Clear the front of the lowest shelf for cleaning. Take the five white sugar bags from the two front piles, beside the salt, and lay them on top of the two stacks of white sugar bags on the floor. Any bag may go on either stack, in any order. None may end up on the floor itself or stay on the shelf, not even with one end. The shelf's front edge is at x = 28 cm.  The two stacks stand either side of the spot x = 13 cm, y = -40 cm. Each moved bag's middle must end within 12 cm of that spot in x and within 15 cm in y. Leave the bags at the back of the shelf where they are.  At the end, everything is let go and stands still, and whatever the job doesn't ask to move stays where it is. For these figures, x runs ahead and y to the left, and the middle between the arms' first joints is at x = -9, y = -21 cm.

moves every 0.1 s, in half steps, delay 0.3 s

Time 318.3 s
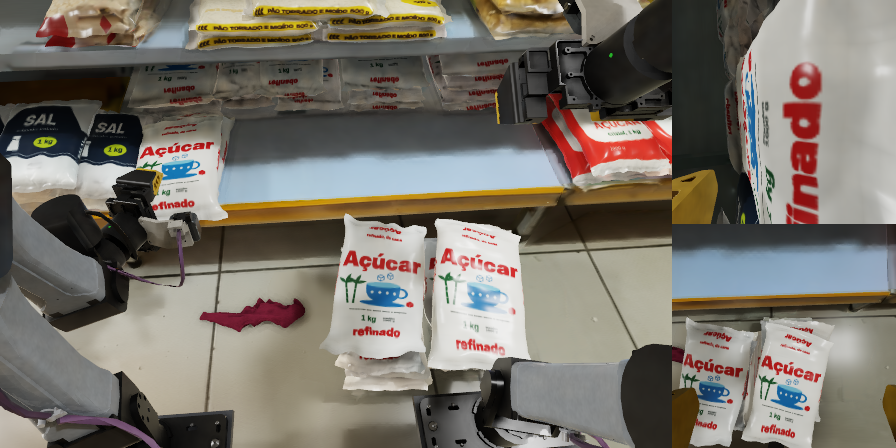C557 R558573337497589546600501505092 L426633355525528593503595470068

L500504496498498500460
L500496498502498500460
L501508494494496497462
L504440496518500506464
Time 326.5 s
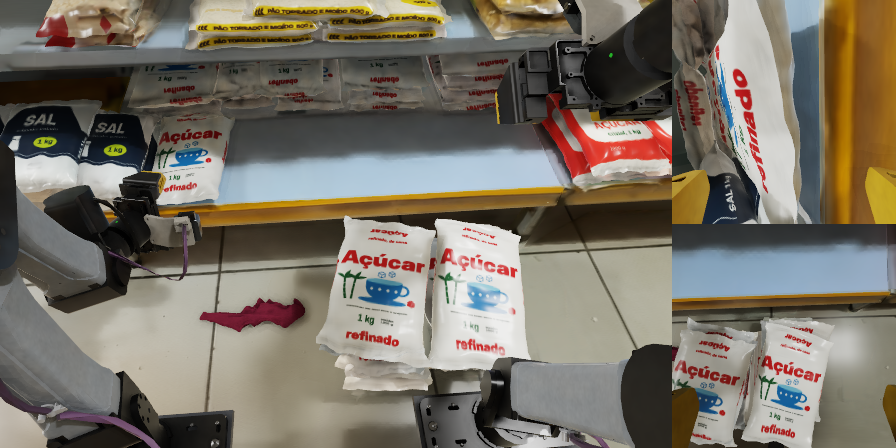C557 R558573337497589546600501505092 L422642358519543588499590456076

L504506496
L506506497
L508502497
L508502495
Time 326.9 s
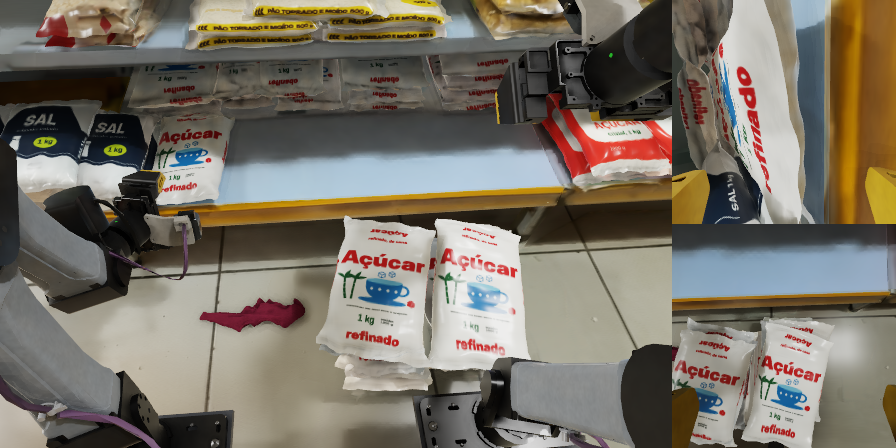C557 R558573337497589546600501505092 L422642358519542589500591458076

L507502495
L505504494
L503506494
L503506494
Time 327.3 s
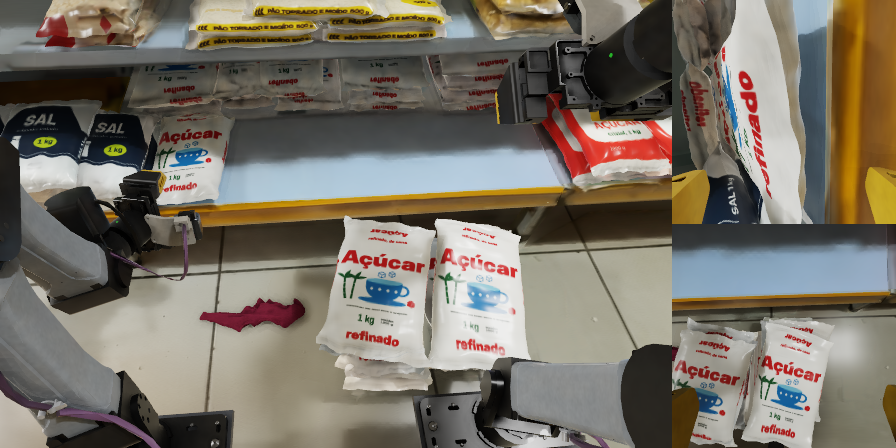C557 R558573337497589546600501505092 L423642359521540589501591459076

L501506494
L500506496
L500504498
hold
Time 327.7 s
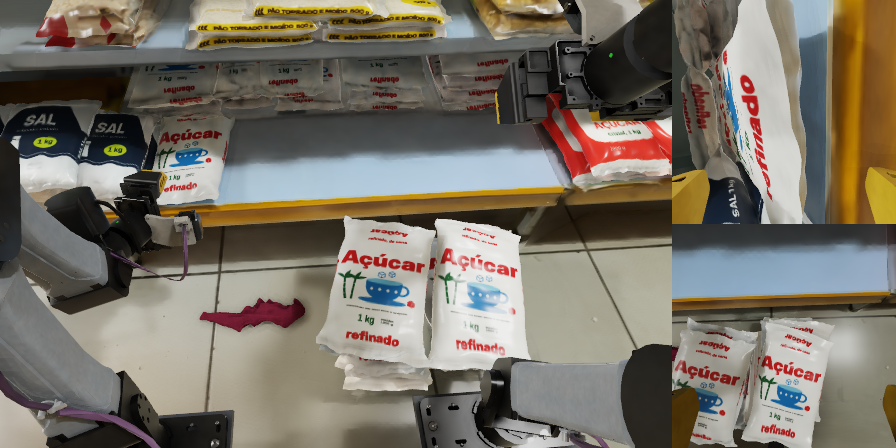C557 R558573337497589546600501505092 L423642359521540589501591459076

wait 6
L500502500498500500483
L500502500498500500483
L500502504498498500489
L499502510
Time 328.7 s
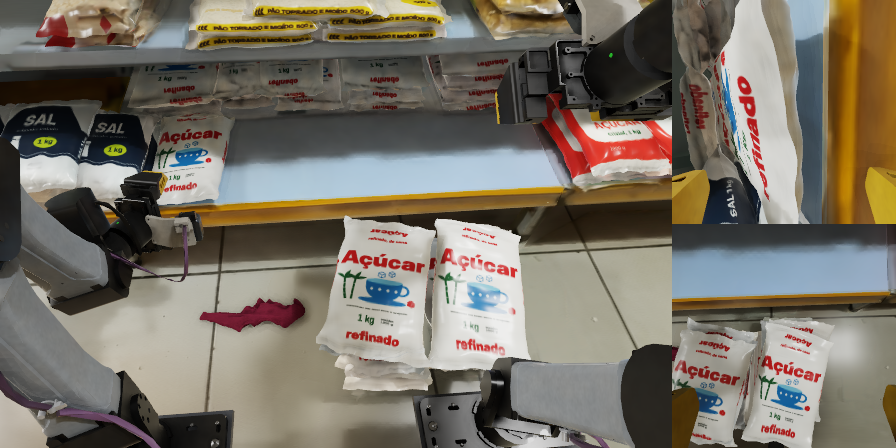C557 R558573337497589546600501505092 L423642358521540589501591458073

L499502512
L497500516
L496498518500496502494
L496496520500496502494
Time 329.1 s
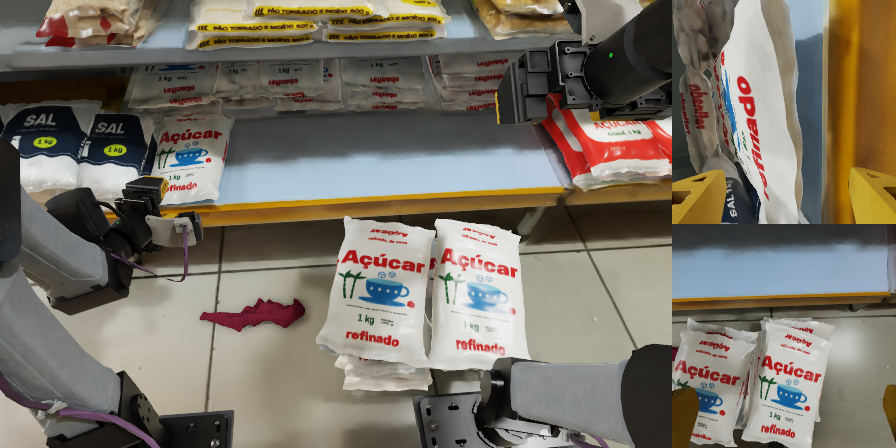C557 R558573337497589546600501505092 L423642358521541589501591458059

L494496518500496502492
L493496515500496500495
L493496513500496500492
L493498513500496500494
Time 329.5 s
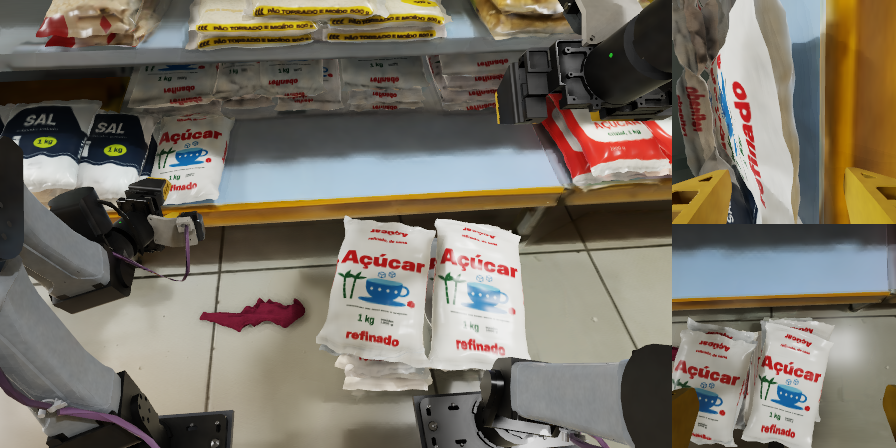C557 R558573337497589546600501505092 L424643359522541589501591458052

L493496511500496500460
L493498507500496502460
L494492477502498502463
L497490447504498502466
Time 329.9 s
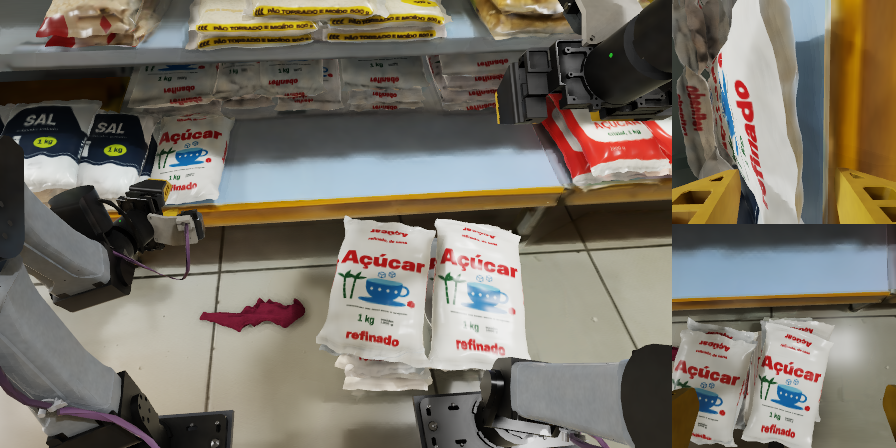C557 R558573337497589546600501505092 L424643359521541588501590457041

L499490418504498502466
L501488396504500502466
L499488416
L499490442
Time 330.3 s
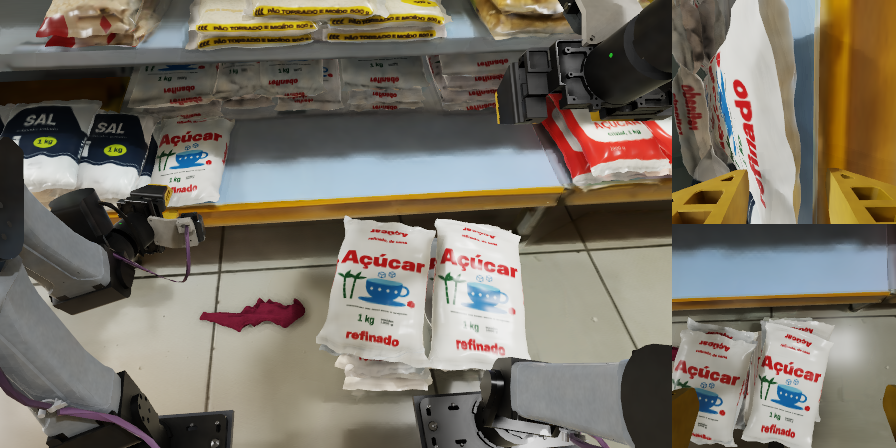C557 R558573337497589546600501505092 L424643355521542588502590457035

L498488480504500502533
L496490500504500502533
L495490514508504501529
L496490524512508499500
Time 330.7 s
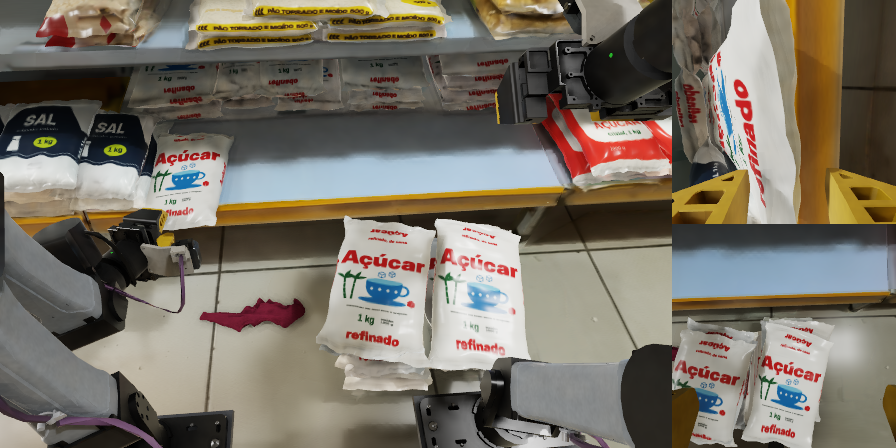C557 R558573337497589546600501505092 L425643345522542588502590456038

L496494540520516498500
L498488548527522494500
L498478544528522496500
L501472534526518498500
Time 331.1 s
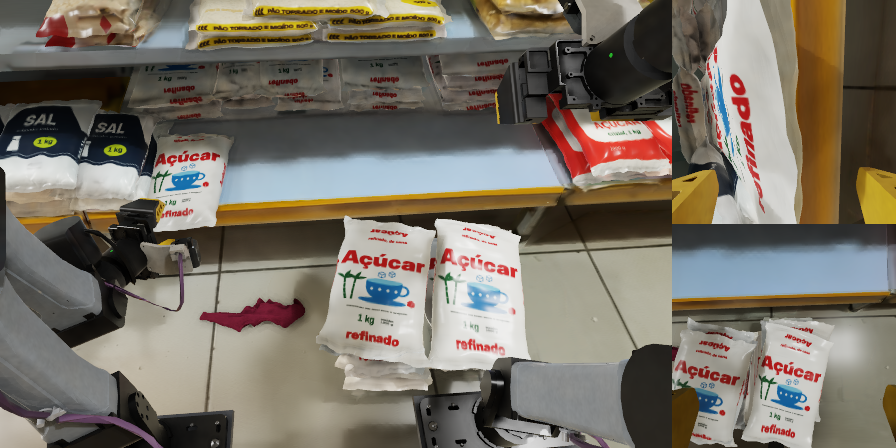C557 R558573337497589546600501505092 L424645347523542588502590456067

L507474515520514498500
L508476505516510499500
L504478500512508499500
L502478500512506501500
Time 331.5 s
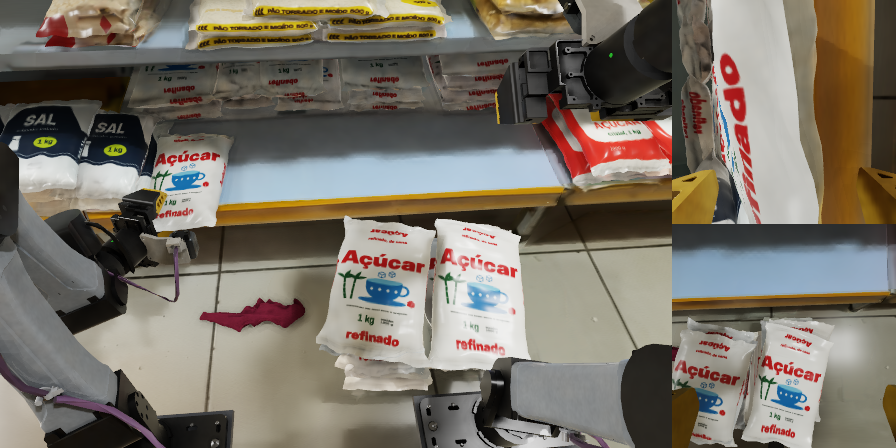C557 R558573337497589546600501505092 L423646354530534589502593464067

L502482498510506501500
L500482500510504501500
L502488498506504501500
L502494498
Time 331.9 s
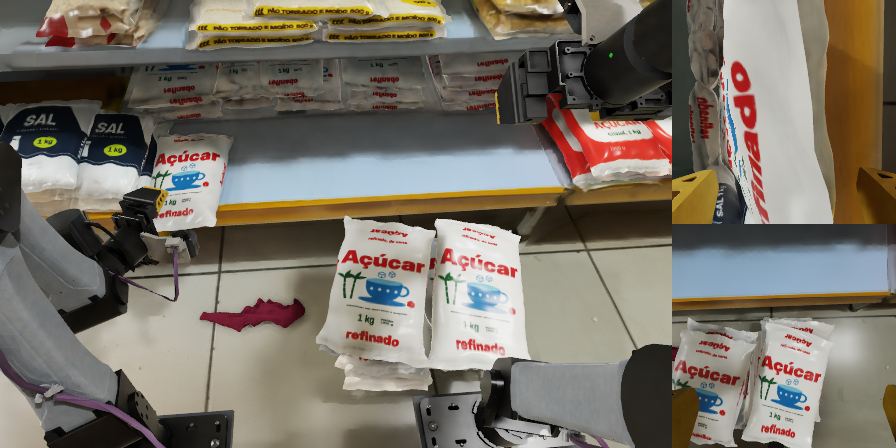C557 R558573337497589546600501505092 L424645355532532589502594466067

L502498498
hold
hold
hold
